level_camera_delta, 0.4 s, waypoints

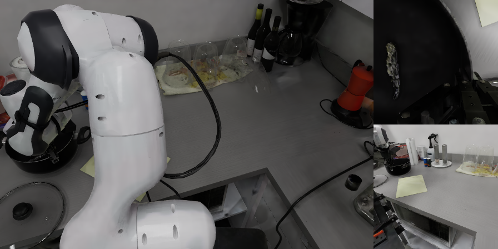R -470 791 575, -3 100 4, 66 5 -75, 4. Camera 874, 0 73 69, 100 0 0

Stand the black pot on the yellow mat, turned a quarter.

R502500499499500500496
